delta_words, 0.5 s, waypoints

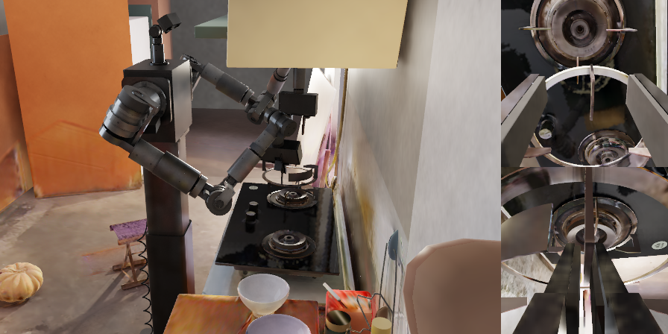R 124 647 1739, 18 83 53, -94 -1 33, 4. L 191 557 1958, 0 100 0, 95 0 -32, 41. Camera 960, 0 34 94, 100 0 0

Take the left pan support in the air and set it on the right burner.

R right 3 down 5 near 14 tipright 1 close 4 L right 3 up 16 away 17 tipaway 0 close 1
